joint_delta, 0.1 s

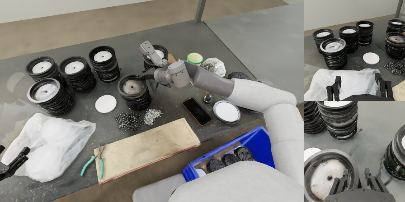R joints 82 33 -79 -88 103 40 -34, 622 -19 179, 71 38 -60, 47 -88 0, 35. L joints 12 40 -66 -118 -24 61 -71, 361 437 275, 89 -36 -26, -37 -93 3, 72. Camera 129 86 714, 52 -17 -84, -31 -95 0

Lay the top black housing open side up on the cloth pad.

R485496490508485486511489
